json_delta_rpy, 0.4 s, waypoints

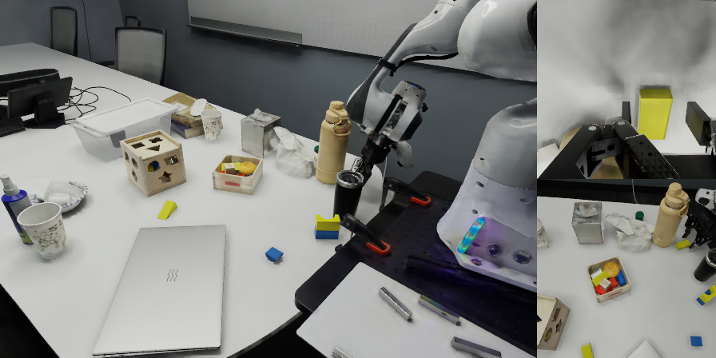R 369 -257 27, 27 14 -95, -43 90 1, 55. Camera -13 594 599, 56 -64 -53, -75 -67 1

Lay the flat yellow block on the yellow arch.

{"arm": {"position": {"x": 0.7, "y": -1.0, "z": -7.8}, "rotation": {"roll": -0.4, "pitch": -0.3, "yaw": 0.3}, "grip": 0.02}}
